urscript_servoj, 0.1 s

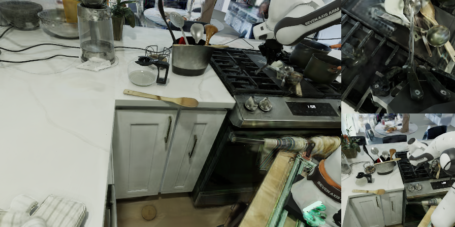R joints -8 -7 -27 -132 -41 133 -90, 400 -380 120, -8 -50 -86, -99 14 1, 9. Camera 215 635 445, 44 -64 -63, -74 -66 15
servoj([-0.1374, -0.1186, -0.4634, -2.3043, -0.7218, 2.3193, -1.5727])
rq_move(229)

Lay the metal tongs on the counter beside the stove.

servoj([-0.0989, -0.1429, -0.4097, -2.3058, -0.6907, 2.2437, -1.4889])
rq_move(254)
